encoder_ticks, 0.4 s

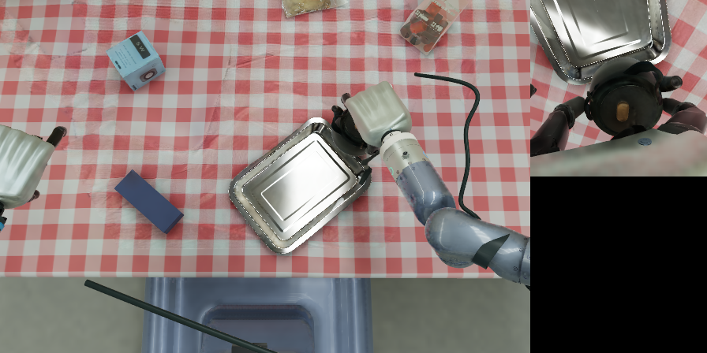R joints 34 -85 28 -102 -34 45 -82, 419 -196 93, 0 0 -100, 92 39 0, 81, tips 3 86 131, -9 154 144, -16 91 88, -32 91 75, -50 89 66. L joints -24 -58 8 -114 76 75 50, 330 334 176, 19 -9 -98, 89 -41 21, 93, tips 14 72 134, 26 152 141, 27 87 81, 43 82 71, 59 85 60. Camera 156 -7 862, 22 -1 -98, 0 -100 2
2434,1079,2371,890,1664,2560,1121,81,3,86,131,-9,154,144,-16,91,88,-32,91,75,-50,89,66,1778,1392,2140,750,2915,2906,2622,93,14,72,134,26,152,141,27,87,81,43,82,71,59,85,60

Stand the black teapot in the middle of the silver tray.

2437,1038,2327,819,1638,2623,1077,35,3,86,131,-9,154,144,-16,91,88,-32,91,75,-50,89,66,1778,1392,2140,750,2915,2906,2622,99,14,73,134,26,152,141,27,87,81,43,82,71,59,85,60
